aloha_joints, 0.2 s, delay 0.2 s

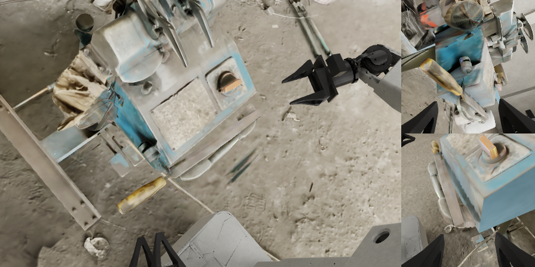R joints 30 -41 -8 98 -20 9 62, 366 -327 834, 36 85 -39, 92 -40 -1, 52. L joints -40 3 3 -105 57 19 38, 330 142 816, 84 -54 -1, -20 -33 92, 63. Camera 402 275 1535, 3 -44 -90, -65 -69 32
[-0.691, 0.051, 0.048, -1.834, 0.990, 0.333, 0.664, 0.70, 0.522, -0.707, -0.147, 1.709, -0.351, 0.149, 1.090, 0.58]

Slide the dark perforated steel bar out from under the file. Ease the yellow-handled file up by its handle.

[-0.648, 0.051, 0.030, -1.740, 1.138, 0.416, 0.657, 0.68, 0.400, -0.752, -0.043, 1.588, -0.350, 0.249, 1.232, 0.56]
